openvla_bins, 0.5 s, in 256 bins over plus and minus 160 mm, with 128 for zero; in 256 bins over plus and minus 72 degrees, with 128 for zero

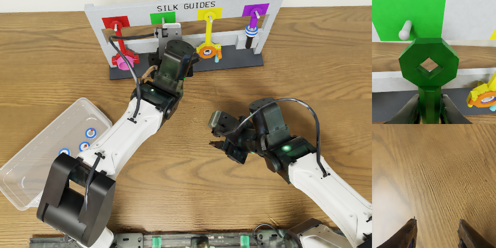R 80 35 812, -65 -5 76, 38 -88 27, 35. L -35 -196 802, -1 -68 73, 100 -4 -3, 14. Camera 904, 0 -32 -95

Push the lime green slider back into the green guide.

128 128 128 128 128 128 96 128 127 128 128 128 128 0
